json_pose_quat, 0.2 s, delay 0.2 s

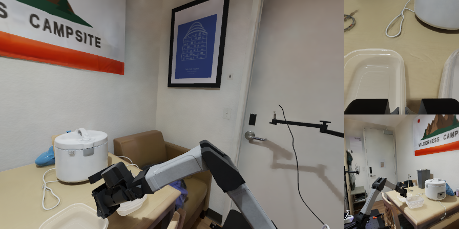R 542 246 60, 81 15 -57, 19 -98 1, 10. Camera 82 480 520, 57 -81 -14, -81 -58 7
{"arm": {"position": [0.542, 0.246, 0.060], "rotation": [0.042, -0.881, -0.085, -0.463], "gripper": 0.010}}

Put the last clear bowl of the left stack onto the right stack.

{"arm": {"position": [0.542, 0.246, 0.094], "gripper": 0.000}}
